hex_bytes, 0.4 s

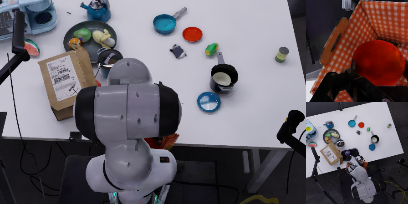R -12 1241 564, 32 89 -32, -88 41 24, 74. Camera 1293, 0 86 52, 100 0 0

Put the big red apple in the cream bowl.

8A66853A57597A37C49D0
